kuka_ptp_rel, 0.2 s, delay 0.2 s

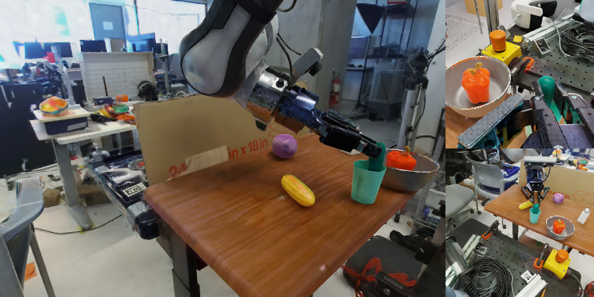R joints 34 55 -29 -84 -5 74 -30, 457 -7 100, -77 -49 -41, -54 84 1, 19. Camera 275 431 253, 76 -55 -35, -59 -81 -1

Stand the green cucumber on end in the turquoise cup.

PTP_REL {A1 0.00, A2 0.08, A3 0.01, A4 -0.01, A5 0.04, A6 0.08, A7 0.02}
GRIP(0.0)
